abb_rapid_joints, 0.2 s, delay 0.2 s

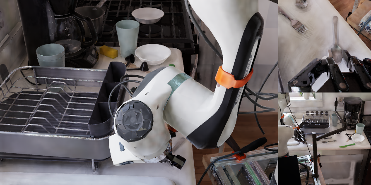R joints -18 -1 -7 -164 -65 137 -7, 225 220 26, 54 -33 -78, -69 -71 -18, 29. Camera -437 420 669, 82 -17 -55, -20 -98 0
MoveAbsJ [-18.1,-0.7,-7.4,-163.9,-65.3,137.2,-7.4], vmax, fine, tool0;
g_MoveTo 28.8;

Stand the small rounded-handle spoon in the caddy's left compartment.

MoveAbsJ [-18.0,-2.7,-7.3,-164.6,-63.5,136.4,-9.6], vmax, fine, tool0;
g_MoveTo 0.3;
